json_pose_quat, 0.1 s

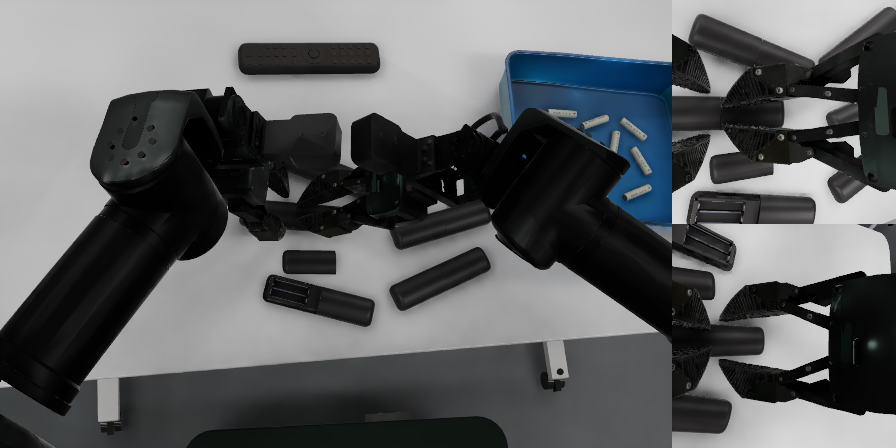R 456 118 32, 5 67 -74, 100 -9 0, 15. L 461 148 24, -4 -40 -92, -99 11 -1, 41. Camera 161 220 872, 31 -16 -94, -6 -99 14
{"right": {"position": [0.456, 0.118, 0.032], "rotation": [0.244, -0.688, -0.630, -0.263], "gripper": 0.015}, "left": {"position": [0.461, 0.148, 0.024], "rotation": [0.150, 0.652, -0.731, 0.137], "gripper": 0.041}}

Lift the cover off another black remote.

{"right": {"position": [0.458, 0.116, 0.032], "rotation": [0.242, -0.688, -0.631, -0.264], "gripper": 0.014}, "left": {"position": [0.462, 0.154, 0.020], "rotation": [0.145, 0.657, -0.727, 0.135], "gripper": 0.042}}
